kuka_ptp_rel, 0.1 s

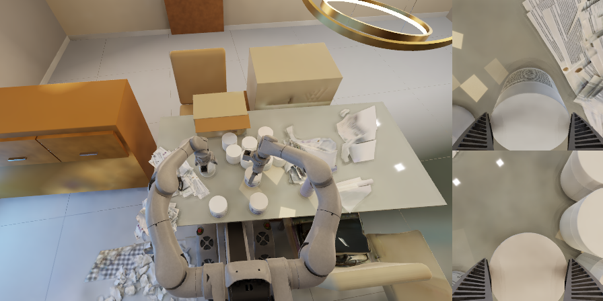R joints 18 -29 -118 -77 66 -55 39, 583 -127 83, 6 14 -99, 91 -41 0, 112. L joints -20 19 131 -58 21 -43 -36, 678 147 90, 30 0 -95, 1 100 1, 113. Camera -80 48 1338, 56 -2 -83, -7 -100 -2

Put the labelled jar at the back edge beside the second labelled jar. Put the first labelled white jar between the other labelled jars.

R: PTP_REL {A1 0.99, A2 -0.39, A3 0.79, A4 -3.67, A5 1.38, A6 -1.32, A7 -1.49}
R: GRIP(70.7)
L: PTP_REL {A1 -1.93, A2 2.77, A3 -0.03, A4 -8.31, A5 -5.66, A6 9.53, A7 -6.84}
L: GRIP(72.0)
